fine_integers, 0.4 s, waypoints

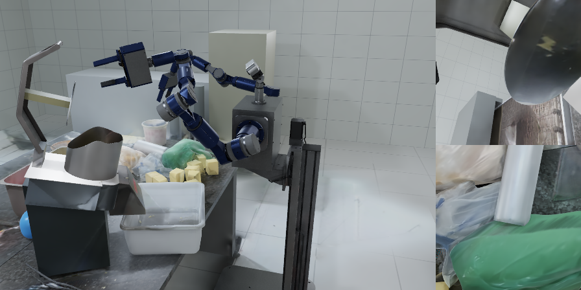R 744 -487 443, 43 -7 -90, -17 -99 0, 86. L 553 459 753, 83 52 -20, 8 -46 -89, 84. Base. Head 13 37. Camera -233 1670 985, 26 -90 -34, -96 -28 0
74356,-48746,44301,30152,-2516,6841,8600,55336,45928,75258,-18180,5306,-10300,8376,0,0,0,2249,6456

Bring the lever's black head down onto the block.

74346,-48761,44294,30152,-2521,6836,8600,57722,48489,79857,-14200,8186,-10333,8386,0,1,-1,2236,6435
